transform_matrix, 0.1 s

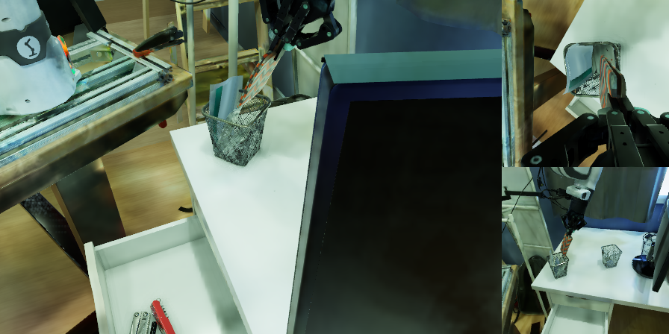R 390 213 231, -39 -6 -92, 91 13 -39, 7. Camera 717 -219 501, -48 55 -68, 75 66 0
matrix: -0.140 0.911 -0.388 0.390 0.990 0.127 -0.060 0.213 -0.005 -0.393 -0.920 0.231; gripper: 0.007

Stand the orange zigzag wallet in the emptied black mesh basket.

matrix: -0.139 0.911 -0.389 0.392 0.990 0.126 -0.059 0.212 -0.004 -0.394 -0.919 0.231; gripper: 0.000
